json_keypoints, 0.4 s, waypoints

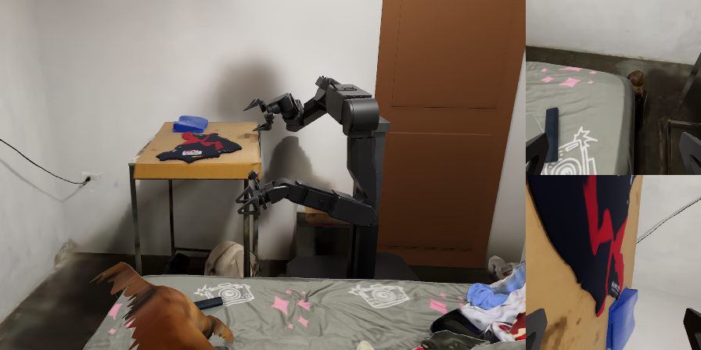R 364 -246 108, 92 -1 -40, 40 1 92, 99. L 444 240 -97, 93 3 -36, 2 -100 -2, 99. Camera 530 1783 585, -10 -93 -34, -99 11 0
{"right": {"points": [253.6, -244.4, 155.8, 339.7, -246.5, 53.1, 387.5, -244.7, 162.4]}, "left": {"points": [332.5, 236.6, -52.9, 445.5, 180.3, -98.0, 442.9, 299.6, -95.4]}}

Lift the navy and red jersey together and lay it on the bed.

{"right": {"points": [269.5, -254.2, 159.7, 361.1, -257.5, 75.0, 391.7, -264.1, 136.0]}, "left": {"points": [347.4, 238.7, -13.5, 454.6, 200.5, -64.8, 458.7, 269.2, -61.0]}}
